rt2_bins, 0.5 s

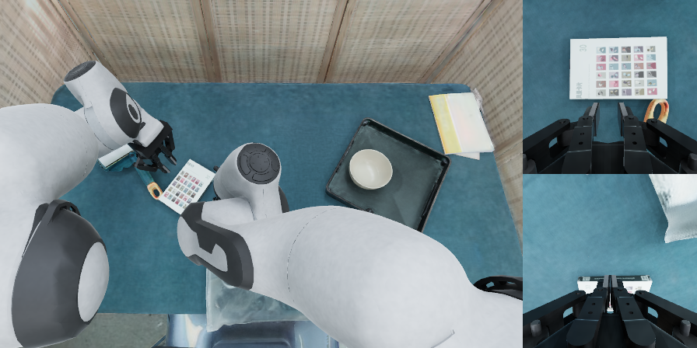R 469 86 113, 14 29 -94, -88 47 1, 1. L 564 248 71, -17 -28 -94, -87 49 1, 22. Camera 226 -19 863, 37 1 -93, 4 -100 1

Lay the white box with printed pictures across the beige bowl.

0 134 143 118 128 128 128 255 128 128 128 128 128 128 188
